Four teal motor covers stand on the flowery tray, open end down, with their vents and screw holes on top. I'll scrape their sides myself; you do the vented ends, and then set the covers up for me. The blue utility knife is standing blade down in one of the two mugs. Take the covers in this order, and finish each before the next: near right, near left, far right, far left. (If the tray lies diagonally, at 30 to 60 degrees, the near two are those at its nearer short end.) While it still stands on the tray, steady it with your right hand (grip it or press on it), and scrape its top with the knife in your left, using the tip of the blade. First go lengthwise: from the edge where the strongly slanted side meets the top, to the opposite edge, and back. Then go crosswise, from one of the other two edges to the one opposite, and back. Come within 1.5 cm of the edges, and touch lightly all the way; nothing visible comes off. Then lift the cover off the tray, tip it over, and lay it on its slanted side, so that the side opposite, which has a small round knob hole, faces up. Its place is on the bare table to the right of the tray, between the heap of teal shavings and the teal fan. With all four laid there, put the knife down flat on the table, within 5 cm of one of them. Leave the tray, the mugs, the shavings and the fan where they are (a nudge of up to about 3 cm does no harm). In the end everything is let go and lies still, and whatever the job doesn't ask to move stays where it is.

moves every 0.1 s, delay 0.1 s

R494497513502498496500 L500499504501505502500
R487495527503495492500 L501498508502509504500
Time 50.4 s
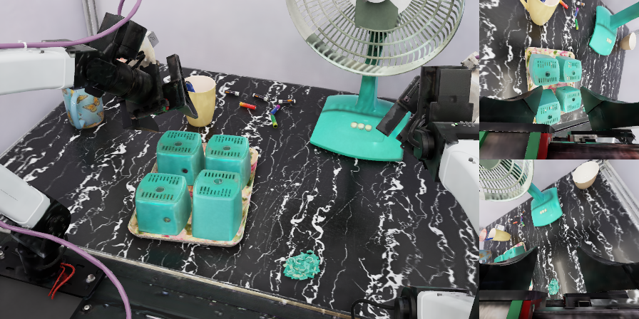C537 R575626431528544585580538454087 L472638464545565561588455483086

R487494528504495492500 L501497509503510505500
R485488534507496489500 L502492513504513505500
R485481537510497488500 L504485515507515504500
R481474541514497486500 L504482518508517504500
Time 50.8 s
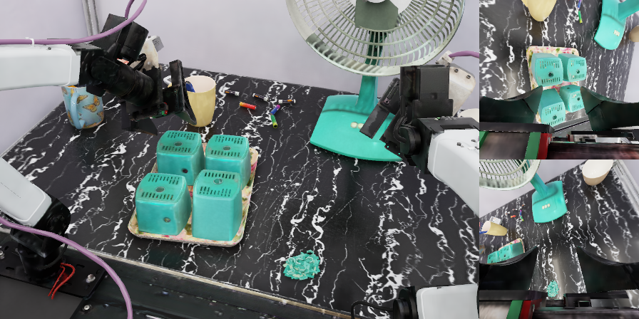C537 R568630439524544587587531461087 L472640467547568557588460476086

R476475543514497486500 L503484518508519505494
R475472542515498487500 L503485517508520505494
R472469542517498487500 L503485516508521505495
R482467533516500491500 L503486511507517503500
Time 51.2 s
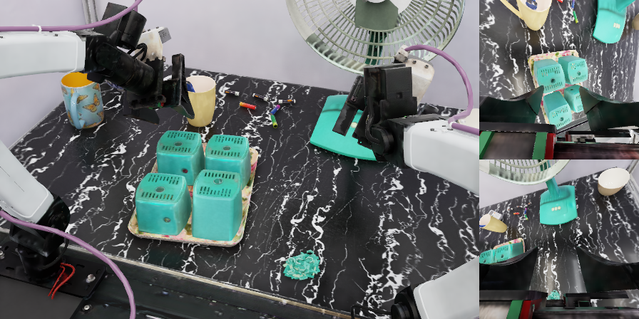C537 R559632448522538590592523468087 L471639471551568552586465463081

R479469530516500492500 L503486511508517503500
R475471527516500492500 L503486512508517502500
R465474530516499492500 L502486515508519503500
R473476524513500494500 L502486514507515502500
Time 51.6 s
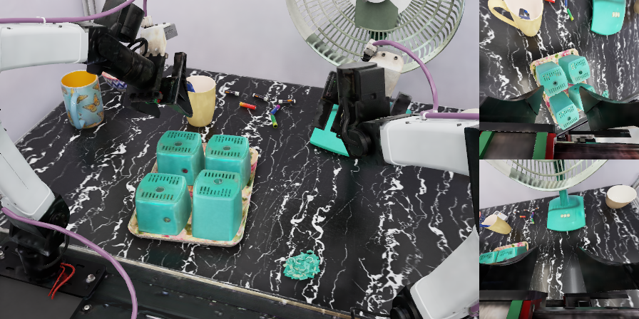C537 R550631455520530593595517475087 L471638474555568548581469451081

R473477521514501495500 L502487512508516502493
R471475519515501495500 L502487511508517501493
R461479519515500494500 L502486514508519501495
R468481516512500496500 L502486513507516500500
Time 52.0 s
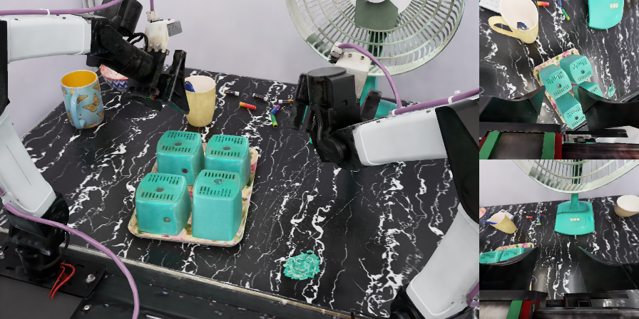C537 R540633459517523596597512480087 L471638477559568543575473440075

R470482512513502497500 L502487512508517500500
R470481510514502498500 L502487511508518500500
R460485508514501497500 L502487514509519500500
R467487507511501498500 L502487512508516500500
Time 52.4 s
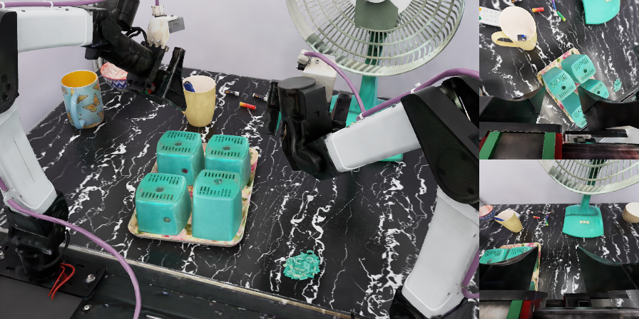C537 R529635460515517598598507484087 L470637480563568538567477429075

R469487504511502499500 L502488511508517499494
R470486501512503500500 L502488510508518499494
R462490498512502500500 L501487514509520498495
R469492498510501500500 L502489511507516498500
